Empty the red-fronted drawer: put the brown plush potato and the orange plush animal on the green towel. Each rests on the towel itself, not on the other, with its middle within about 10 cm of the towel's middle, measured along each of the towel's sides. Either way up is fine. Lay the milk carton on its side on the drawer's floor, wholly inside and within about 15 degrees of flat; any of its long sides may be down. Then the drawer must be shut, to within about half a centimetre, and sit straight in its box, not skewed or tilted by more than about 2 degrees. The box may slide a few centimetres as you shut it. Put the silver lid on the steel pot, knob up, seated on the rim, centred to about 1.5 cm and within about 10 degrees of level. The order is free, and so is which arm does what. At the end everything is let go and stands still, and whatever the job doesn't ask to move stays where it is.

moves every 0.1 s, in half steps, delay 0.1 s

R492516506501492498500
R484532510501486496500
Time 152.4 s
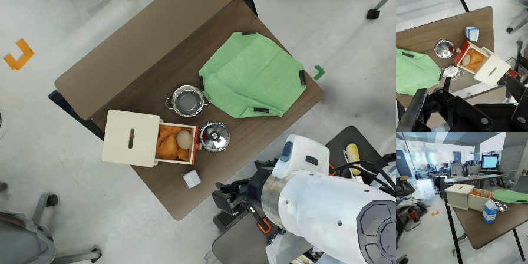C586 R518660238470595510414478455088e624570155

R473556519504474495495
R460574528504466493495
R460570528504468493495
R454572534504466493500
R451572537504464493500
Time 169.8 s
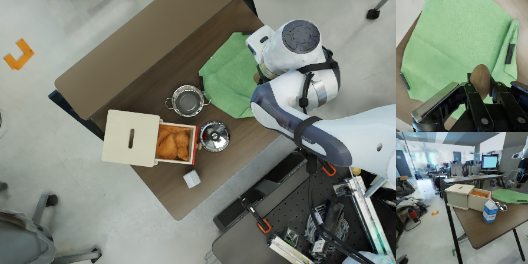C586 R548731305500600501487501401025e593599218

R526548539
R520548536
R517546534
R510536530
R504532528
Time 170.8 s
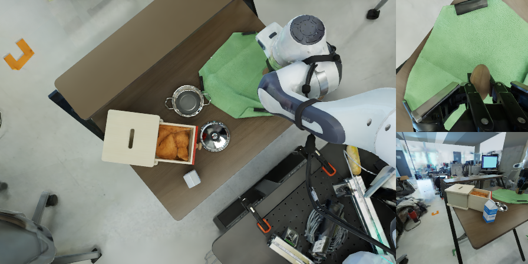C586 R556744312502600500487500401024e594607225

R498520520
R499518518
R497512518
R495508515
R493504515
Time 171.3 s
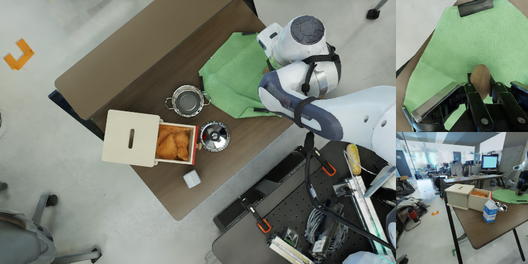C586 R557747313501600500487500401024e594609227

R494502513
R494502513499500502531
R494502513499500502531
R495502511499500502531
R496504505499500502522
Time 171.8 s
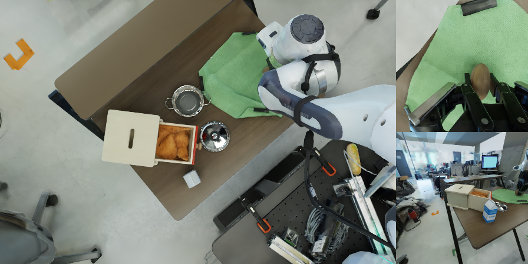C586 R556747314501600500488500401043e593610227

R496502501498500501513
R497500497
R495498496
R495498494
R496498493
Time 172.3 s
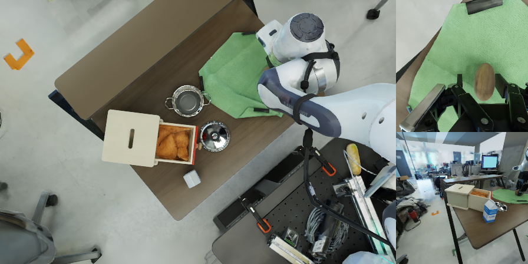C586 R556748315501600500488501401056e593611228

R496498493
R497498495
hold
hold
hold
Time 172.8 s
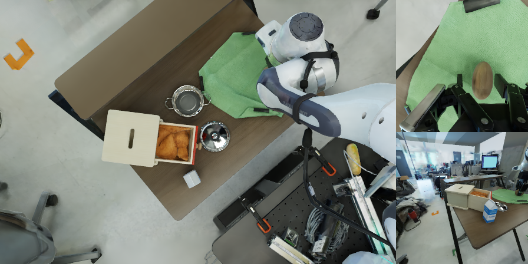C586 R556747314501600499488499401056e594610227

hold
R501466498
R501432498
R489404488
R476384476
R457400455
R444426437
R449456434
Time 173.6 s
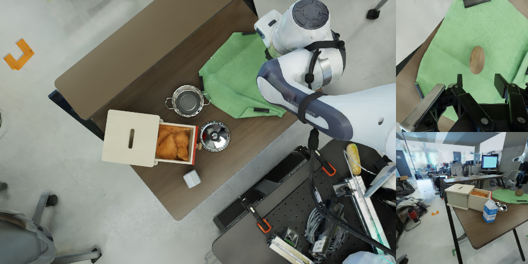C586 R549731313499600499489499401056e594604223

R445472429
R445476429
R454478438
R450474437
R449472436503504497500
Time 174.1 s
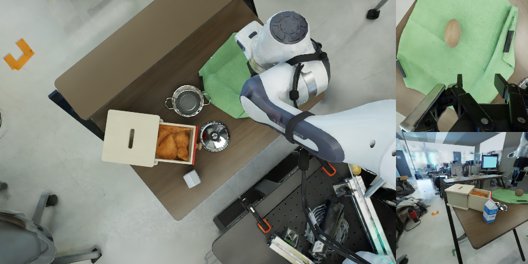C586 R537727303499600498490498401056e591599217

R455474442503504497500
R452474439503504497500
R449476436503506497500
R457480441503506497500
R452482439502504499500
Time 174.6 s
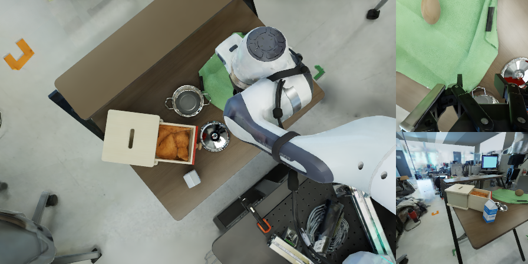C586 R524723293498600498490498401056e588597213

R450484437
R456486445502504499500
R451486441504506499500
R445488439504506499500
R452490445504506499500
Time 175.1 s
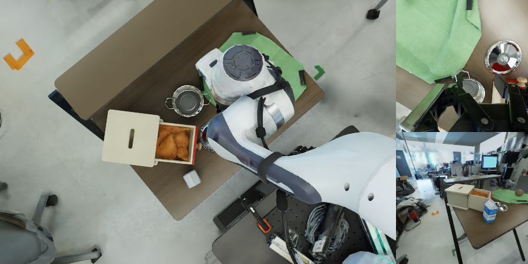C586 R513722284496600497490497401056e585595209

R449492442506504500500
R444496443506504502500
R451496449506504502500
R447498448507504504500
R441500448507506504500
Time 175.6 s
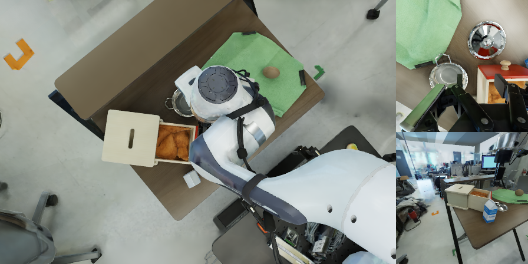C586 R501721273495600497491496401056e581595206

R447502454507506504500
R443504453507506504495
R445508456507504504495
R447510461507504504495
R457512470507504504500
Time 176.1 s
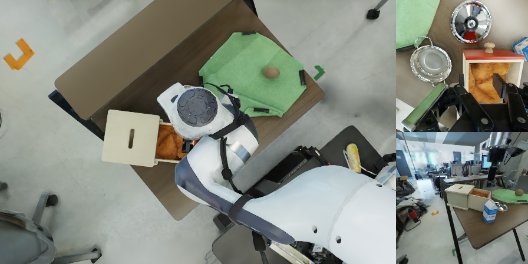C586 R490720264493600497491497401050e578595204

R463512478507506504500
R469512484508506502500
R472510489508506502500
R474510490508504502500
R475508492508504502500
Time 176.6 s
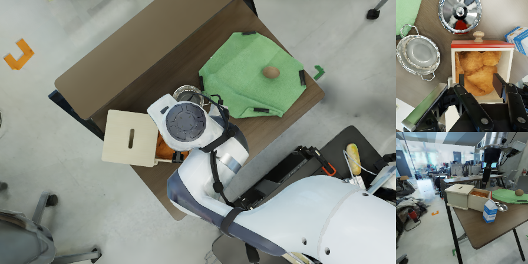C586 R485720259491600498490497401051e576596202

R476510495506504502500
R476510495506504502500
R476510497506504502500
R477510499506504502500
R480508502508504502500
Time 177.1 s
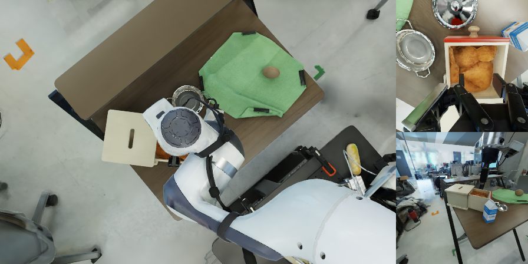C586 R482721257490600497490497401051e575596202

R486508504508504502500
R488508505506504500500
R492508506506504500500
R492508506506504500500
R494508506506504500500
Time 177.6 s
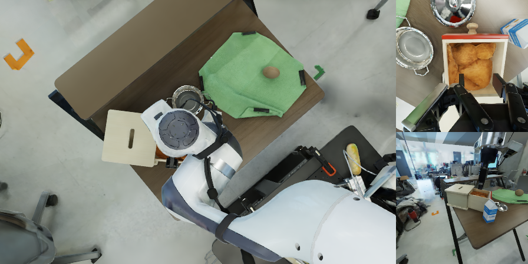C586 R481721256490599498489497401051e575596202

R496508507506502500500
R500504506
R502502507
R505498506
R503498503
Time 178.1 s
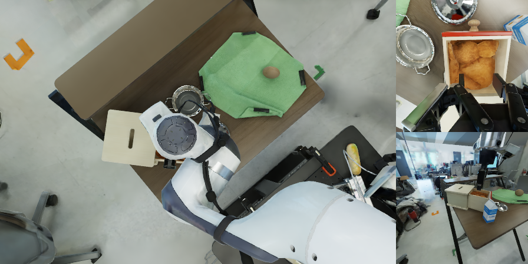C586 R480722257490599501488500401051e574597202

hold
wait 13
R501522498
R501542498
R501552498
R498562499
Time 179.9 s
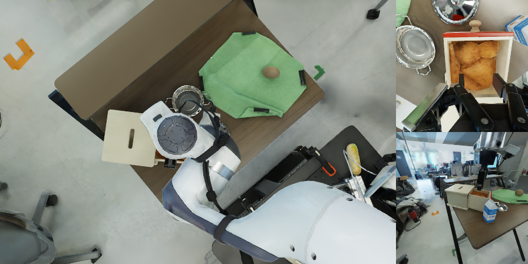C586 R481724257490599501488500401051e573598202

R496560501
R495554503
R493542504
R493536504
R493532504
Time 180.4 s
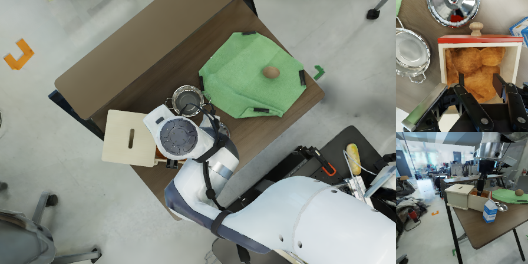C586 R481731257490599501489500401051e571601204

R494530505
R494532505
R494532505
R494526505
R494522505
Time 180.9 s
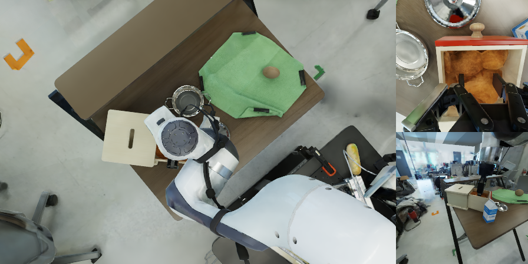C586 R481734256490599501489500401051e570602204

R494518505
R494516505
R494516505500500500460
R494516505500500500460
R494512505500500500460
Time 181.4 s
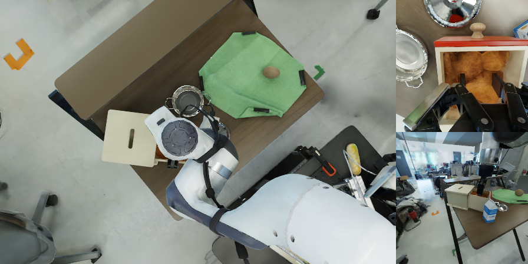C586 R481736257490599501489500401037e570603205

R495508503500500500463
R496504501500500500470
R498500499500500500470
R500498500500500500470
hold
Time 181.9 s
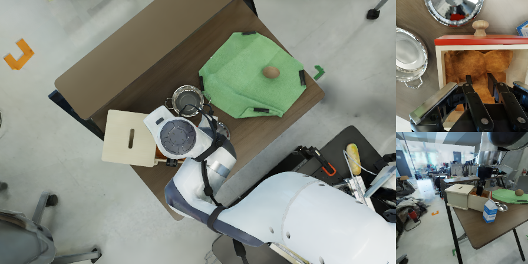C586 R480737257490599501489500401030e569604205

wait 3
R509492499
R516484496
R518462497
R522438496
R527418494
R532404491
R535394488
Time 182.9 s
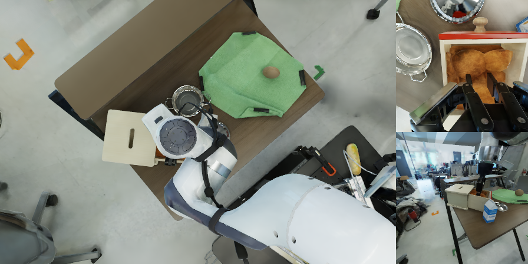C586 R480730258489599502489501401030e571601203

R538390486
R538388485
R537386482
R540394491494490498490
R547402496494478498490
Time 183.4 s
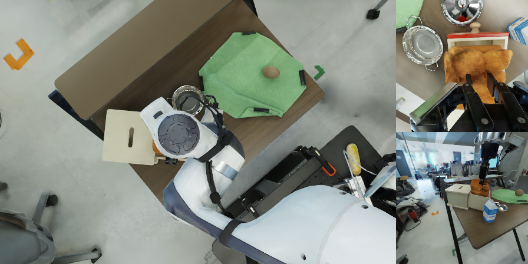C586 R482712260490599504489503401030e577593200

R558436509492462498490
R563466521492452498490
R563494528492446498490
R558508528492444498490
R552512529494442498490
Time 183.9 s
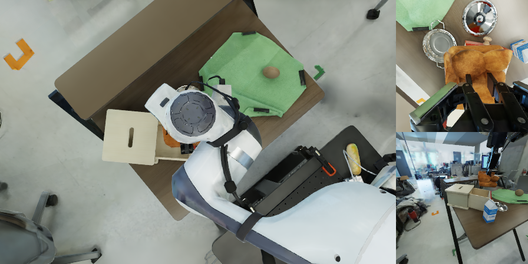C586 R492706268492600503515504401030e583590200

R548514529494440498490
R545516531495440496490
R544514534495440496490
R542514540495440496490
R541512544497438497490
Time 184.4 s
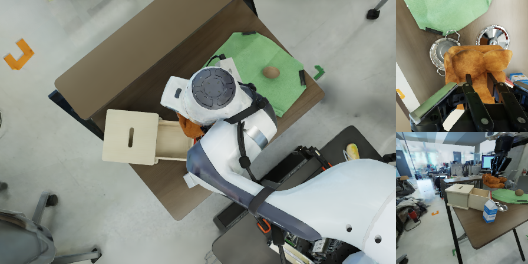C586 R501710276494600501548503412030e585592205

R540512546497438497490
R540512548497438497490
R538512547497440497490
R538512547497440497490
R538514547497440497490
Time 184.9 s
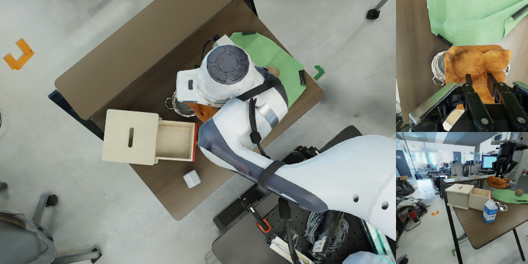C586 R509714287497600501576503435030e588595211

R538516547496440499490
R539524550496438499490
R540532552494438498490
R540544552494444498490
R539554552496448499490
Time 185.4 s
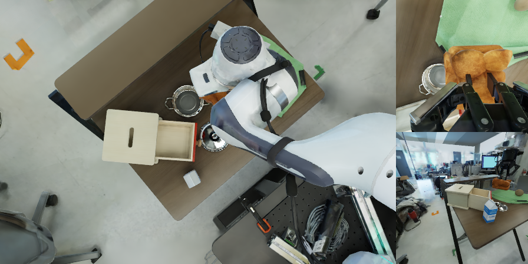C586 R519720297500600501594500465030e590600217

R524544537496460501490
R516546530496470501490
R507544525497478503490
R503542524496480505490
R500530519498486506490
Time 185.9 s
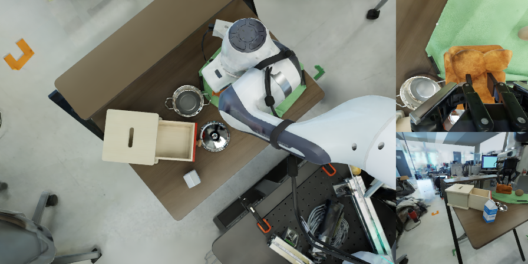C586 R524730303503600500598497482030e590606223

R499526516498490506490
R498520514498492506490
R496518511498492506490
R496516511498494506490
R499514510498494506490
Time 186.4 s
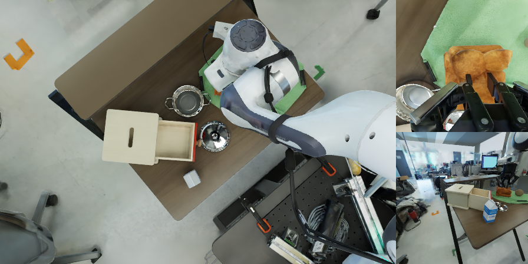C586 R525736305502600500599498485030e590610226

R499512510499494504490
R499512510499494504490
R499510510499496504490
R498506508498496506490
R498504508498496506490
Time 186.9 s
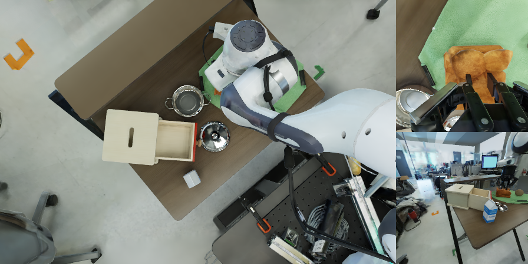C586 R526738306502600500599498485030e590612227

R498502506499496504490
R498502506499496504490
R498502506499496504530
R499502504499496504530
R499502504499496504530
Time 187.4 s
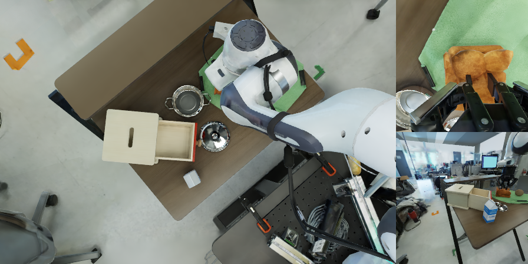C586 R526739306502600500599498486038e590613227

R498502499499498504522
R497500497499498504512
R495498496
R495498494
R495498494
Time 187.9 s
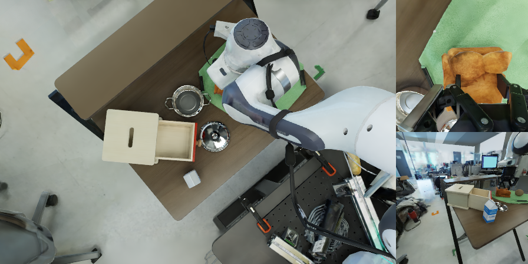C586 R526739307500600500599500487060e591613228

R497498495
R499498496
hold
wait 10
R500464494
R499430489
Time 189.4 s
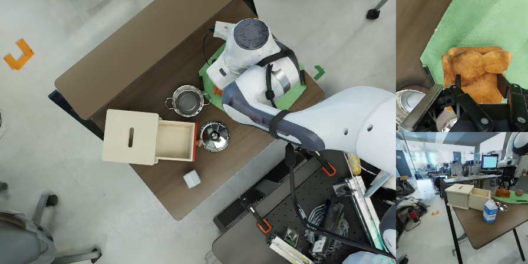C586 R525739307500600500599500487060e591611227

R499398477503498497500
R500376465508498494500
R503378436518494489500
R504388413527492485500
R504414399532488483500
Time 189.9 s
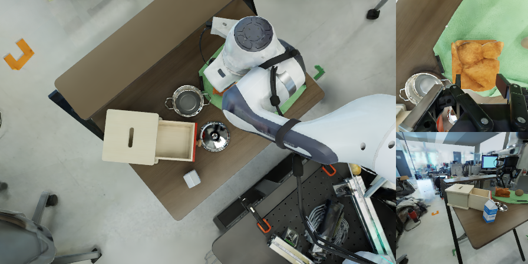C586 R522721302500600506600501490060e592601219

R503436394534488483500
R509454411529490486500
R511464418528490490500
R509468423528488492500
R507470435526490491500
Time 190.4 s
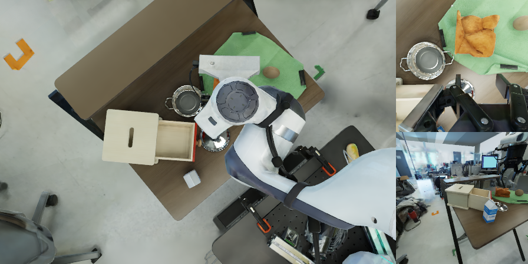C586 R520714283505598521600495499060e592588204

R503472430526488491500
R498472426528488492500
R495474434525488493500
R493476429528488492500
R491476428530488492500
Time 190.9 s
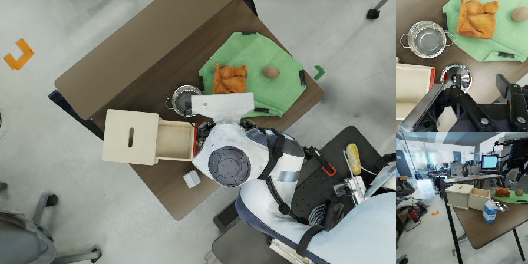C586 R519712267508594533599489507060e593582194

R490478438529490494500
R487480433533490495500
R487480433537488495500
R489482442537490497500
R487482440540488498500
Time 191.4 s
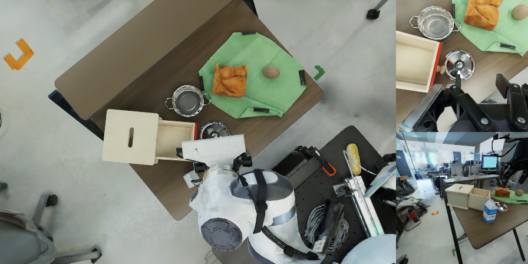C586 R516713251507587548598484514060e592579186

R483482440546488501500
R482480455541490502500
R477482451543488509500
R472482449548484513500
R466486446552480520500
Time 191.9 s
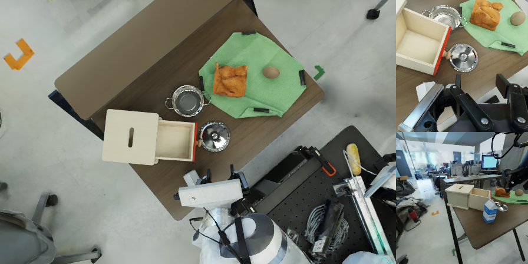C586 R514715237502575566596481519060e590578180

R462490440553478525500
R457496443549476530500
R451502447546476535500
R447508454543474538500
R444514458540472541500
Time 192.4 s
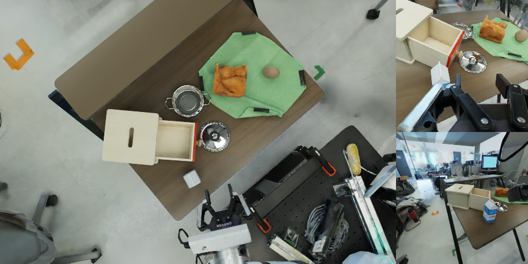C586 R512717225482553583595487529060e584580176

R437528460535472542500
R433538460528474538500
R433540467523478534500
R435540480515484527500
R435534493510488522500
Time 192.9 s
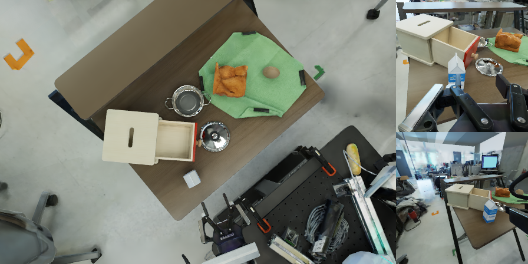C586 R509724218464535586592496540060e572587176

R436526503507492517500
R439520508505494516500
R443514510506494514500
R445512508506494514500
R447512509506494514500
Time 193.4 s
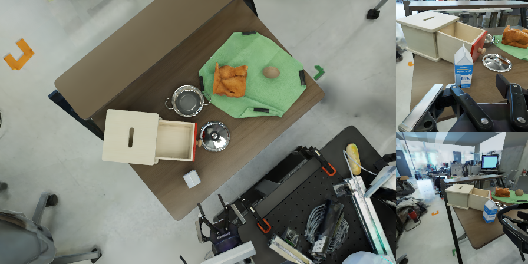C586 R506729218462534586591497541060e566593178

R448512507506494514500
R448510507506494514500
R450504506506494514500
R453498504504494514500
R455494505504494514500
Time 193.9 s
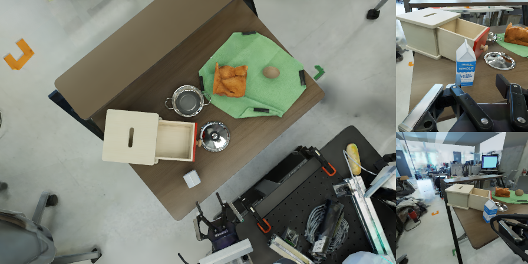C586 R505733218462534586591497542060e563595179

R455490505504494514500
R457490504504494514500
R463492503505496512500
R477498501504498507500
R487502500
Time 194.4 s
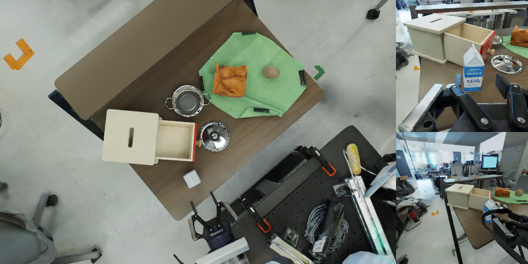C586 R500731219458530586590502544060e562597179

R496502499
hold
R504498501
R504496501
R504496501
R502496501
R502496501
R502496501
R502496501
R502496501
R502496501
R502496501
R502496501
R504496501
R504498501
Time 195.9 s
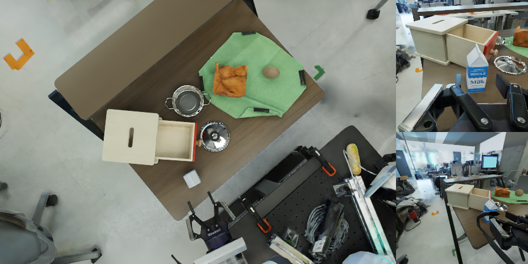C586 R499732219458529586590502544060e561598179

R504498499
hold
hold
hold
hold
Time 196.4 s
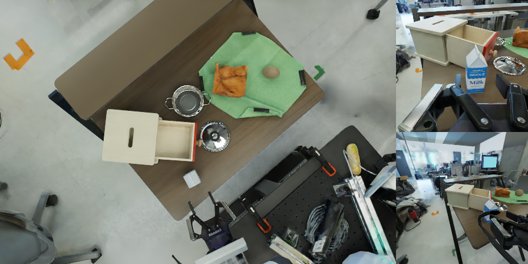C586 R500731219457529586590502544060e561598179

hold
R495514517501498498500
R491524531501496498500
R486532540503494497500
R486538540501496496500
R483540535
R477538526
R475534521
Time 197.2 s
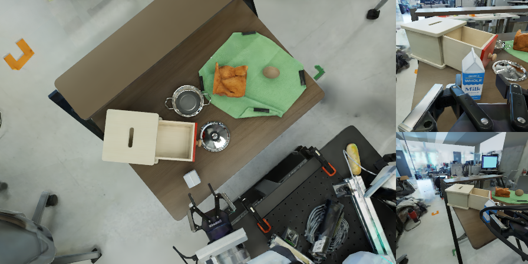C586 R499733226456527586589500546060e560599181

R475532520
R478530518
R480530519
R480530517
R481528513
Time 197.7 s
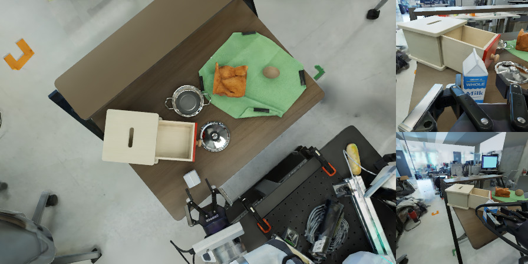C586 R497734229456527586589501545060e559600182

R484526510
R486524506
R486524504
R487524502499498498460
R488524505499498498460
